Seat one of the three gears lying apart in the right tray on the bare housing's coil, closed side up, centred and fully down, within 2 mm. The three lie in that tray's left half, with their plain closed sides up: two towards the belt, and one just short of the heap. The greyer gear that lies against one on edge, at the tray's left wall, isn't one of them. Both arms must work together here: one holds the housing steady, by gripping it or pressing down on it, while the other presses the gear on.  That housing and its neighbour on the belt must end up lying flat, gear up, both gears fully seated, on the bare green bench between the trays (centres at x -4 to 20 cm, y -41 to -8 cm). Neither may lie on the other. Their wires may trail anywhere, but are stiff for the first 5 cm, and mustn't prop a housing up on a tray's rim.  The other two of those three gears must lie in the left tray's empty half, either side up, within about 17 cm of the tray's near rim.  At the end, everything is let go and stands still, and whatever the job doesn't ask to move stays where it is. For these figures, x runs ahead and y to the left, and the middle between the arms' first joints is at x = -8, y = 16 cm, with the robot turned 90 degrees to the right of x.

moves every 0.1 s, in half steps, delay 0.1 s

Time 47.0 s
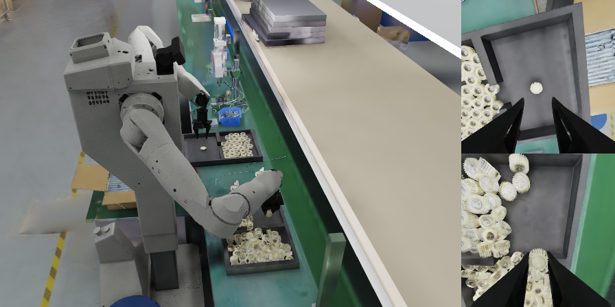C534 R543808585498598518599500515029e492724485 L462804732497597476401500511047e386679767

R498498498
hold
hold
hold
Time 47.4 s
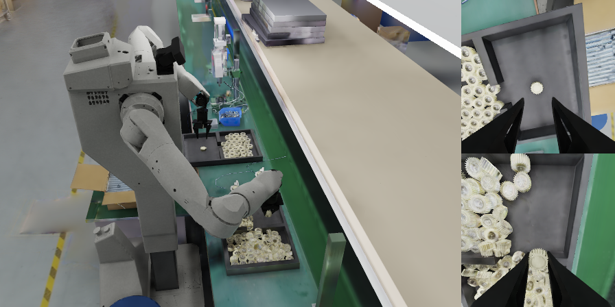C534 R542807585497598518599500515029e492724485 L462804732497597475401500511047e386679767

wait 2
R489500519 L509494507498500502500
R478498537502502500500 L516490516496498501500
R462498569 L531484527494494499500
R446498595506502501500 L540480542494492499500
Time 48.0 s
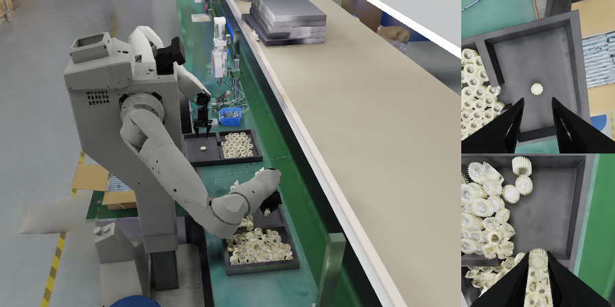C534 R540807587497598517599501512029e492725486 L463803732496596472401499510047e386679767

R434498620508502501500 L549474552490492499500
R427498627508500501500 L557470557488490498500
R425498629506500501500 L562466563490490499500
R430490635504504499500e630396608 L565466566488490498500
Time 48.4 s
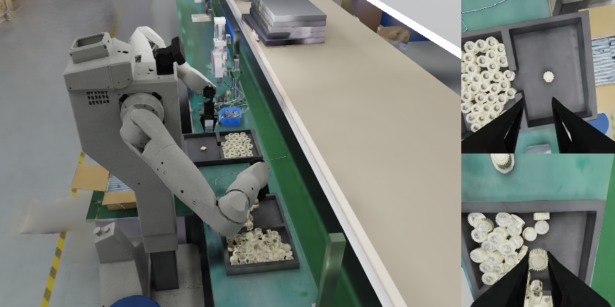C534 R527809606495598521599503511029e498730495 L472797741498593464400499504047e387681768

R439476659505508493500e634404634 L562468559488490498500
R419476682505506495500e630424662 L557472557490490501500
R395482697505504497500e615450682 L546478547492492501500
R387486698505504497500e596476692 L541480536492492499500
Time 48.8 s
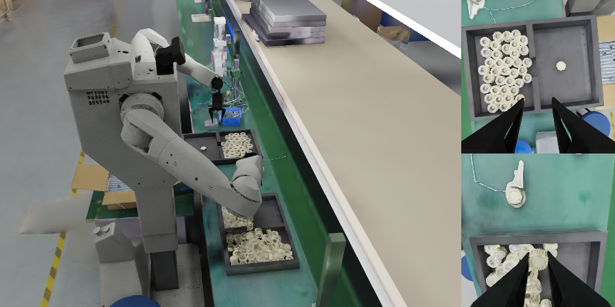C534 R519806626497596526600501507029e511722509 L485790754501590456400499497047e392684768

R385490694503506496500e573500692 L529486526494494499500
R383492693502506498500e553520695 L521492521
R378494699504504499500e536536699 L510498512
R376494702504504499500e519550703 L506500503
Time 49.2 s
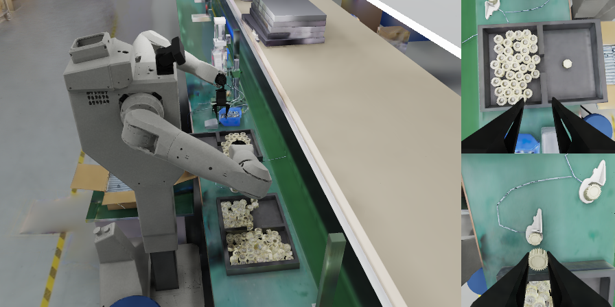C534 R509805646498596528600501504029e519722527 L489788758502589454400499494047e394687769

R374494704506504499500e503560704
R367496707508504501500e487568706
R367492711508506501500e472570706
R366490713510506501500e458568708
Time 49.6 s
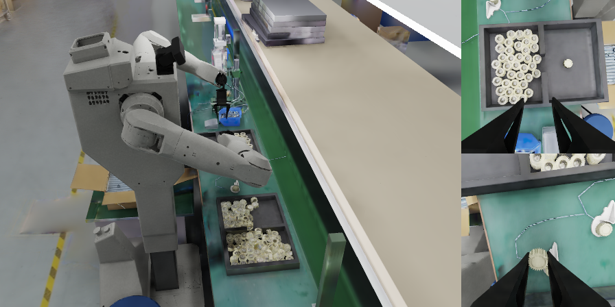C534 R497805668500595530600500502029e521728549 L489788758502589454400499494047e394687769

R366490713510506501500e446564708
R364490715510506501500e434560709
R369492707510506501500e425554701
R372494702510506501500e416550692
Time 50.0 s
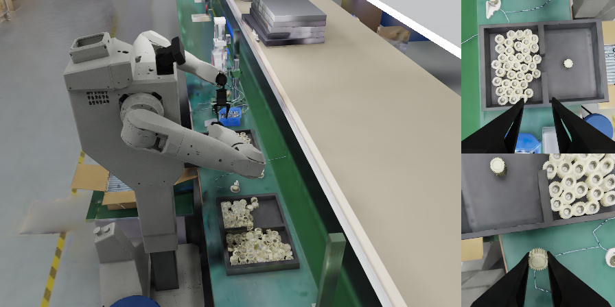C534 R484805690501594533600500499029e516735571 L489788758502589454400499494047e394687769

R388514672508504501500e418546664
R405530644508504501500e420544634
R429550603e430544595
R455564560e442544554
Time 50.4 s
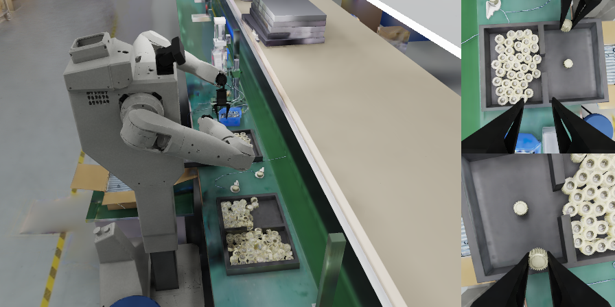C534 R471808713501593537600500497029e507741590 L489788758502589454400499494047e394687769

R477556521
R502544498
R514528500
R509518505e480526495
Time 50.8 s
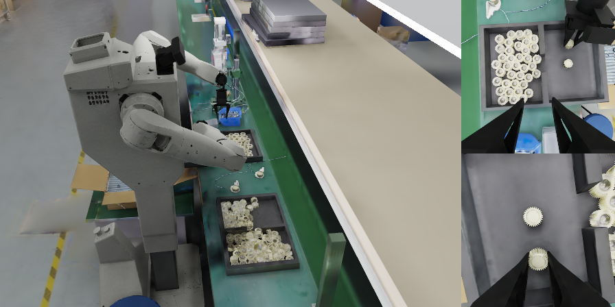C534 R466819717500593537600501497029e500747596 L489788758502589454400499494047e394687769

R503512505500500500519e480526495
R496510499498500502519
R494508497498500500513
hold
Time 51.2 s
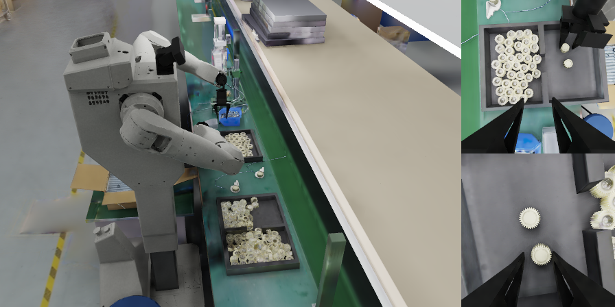C534 R466821717500593537600501497046e497750596 L489788758502589454400499494047e394687769

R504498503
R504498503
hold
hold
hold
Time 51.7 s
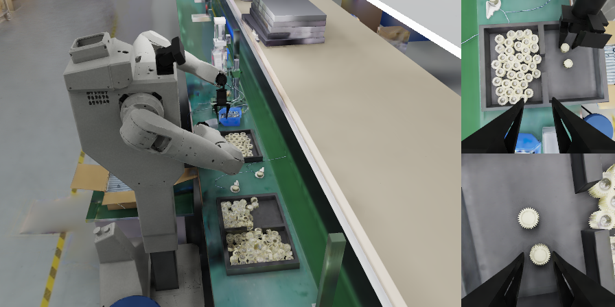C534 R467821717501593537600500497046e498750596 L489788758502589454400499494047e394687769

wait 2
R500482500502498500500
R500462500
R503430496502496500500
R509410493504496501500
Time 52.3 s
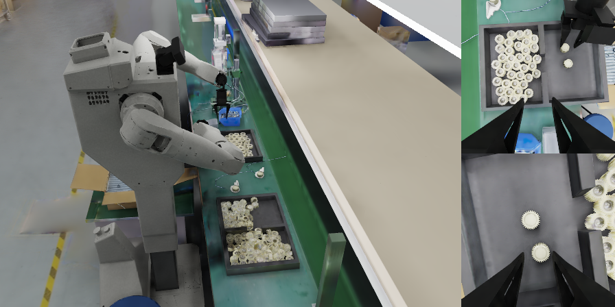C534 R466816718500592538600501497046e499749595 L489788758502589454400499494047e394687769

R524418471
R539434453502496500500
R562466422502494498500e574440424
R582482405502496498500e575436402
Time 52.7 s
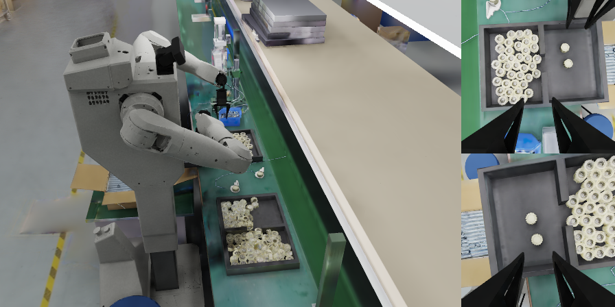C534 R469800713498591541600502501046e507743588 L489788758502589454400499494047e394687769

R598492393503498496500
R601494391505496497500
R595496390504496499500
R591496388504496499500
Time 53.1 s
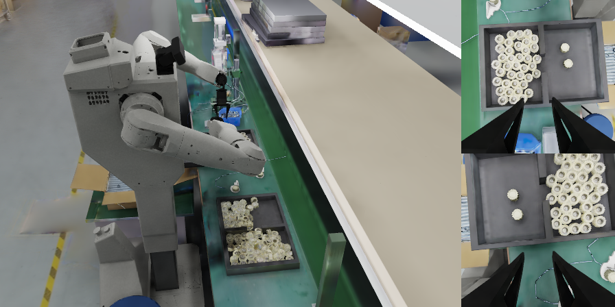C534 R487798691496590543600502505046e519730565 L489788758502589454400499494047e394687769

R597494387504496499500
R599492385504496499500e511458368
R601490385505496497500e497470366
R596494382504498499500e487476365
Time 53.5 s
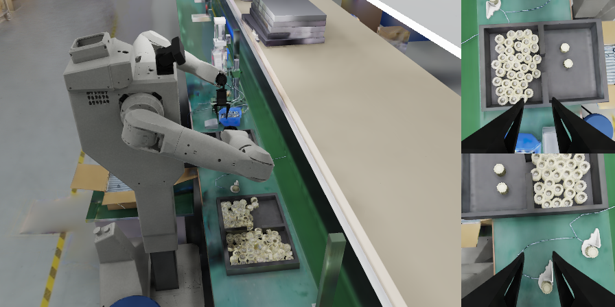C534 R504796673495588547600501509046e522722543 L489788758502589454400499494047e394687769

R591500376504496501500e481476366
R597498374504496501500e472474369
R591496386504498499500e470480385
R583494399502498498500e468488400
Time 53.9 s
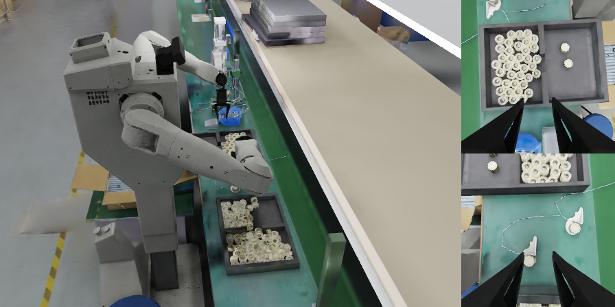C534 R518796653492587549599502513046e519719524 L489788758502589454400499494047e394687769

R559496428
R537500455502500500500
R508502483e485516480
R499500494e487520490
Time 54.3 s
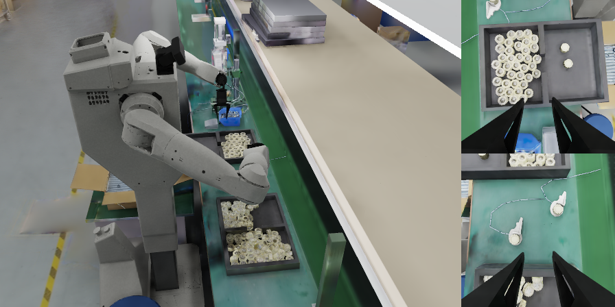C534 R527795643492586550599501514046e516717513 L489788758502589454400499494047e394687769

R494506497
R491512493
hold
hold
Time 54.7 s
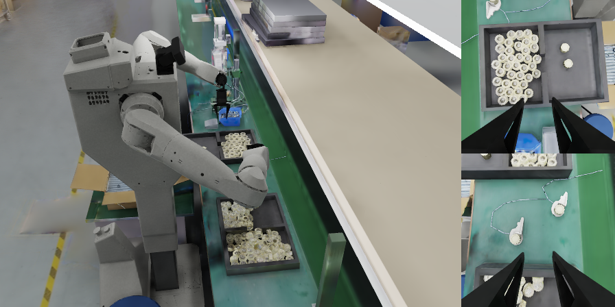C534 R527796642492586550599501514046e514719512 L489788758502589454400499494047e394687769

hold
hold
hold
hold
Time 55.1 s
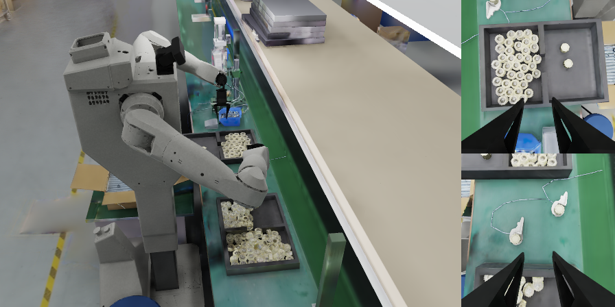C534 R527796642492586550599501514046e514719512 L489788758502589454400499494047e394687769

hold
hold
hold
hold
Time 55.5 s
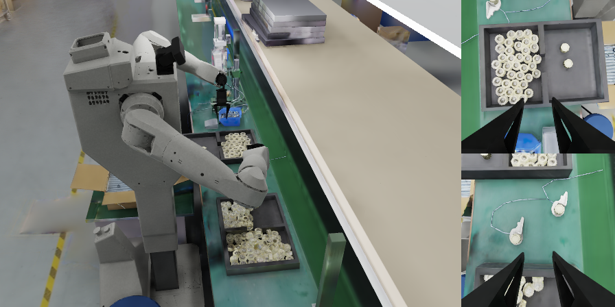C534 R527796642492586550599501514046e514719512 L489788758502589454400499494047e394687769

hold
hold
hold
hold
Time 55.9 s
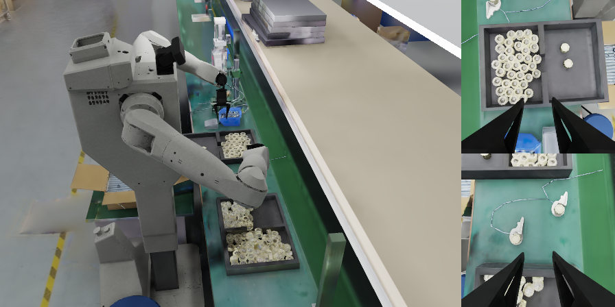C534 R527796642492586550599501514046e514719512 L489788758502589454400499494047e394687769

done
